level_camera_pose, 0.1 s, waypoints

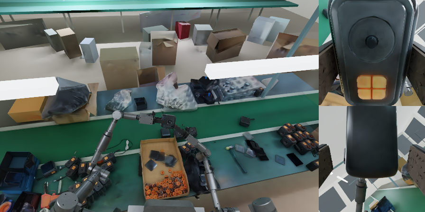R 134 875 664, -78 -52 34, -9 64 76, 71. L 53 841 685, 99 16 -2, 9 -64 -77, 53. Camera 1252, 2 71 70, 100 -3 0
R533719416422448534491564576071 L513710421599516498509436423053

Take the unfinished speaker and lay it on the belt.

R529713419421448533490564576064 L513710421599516498509436423038
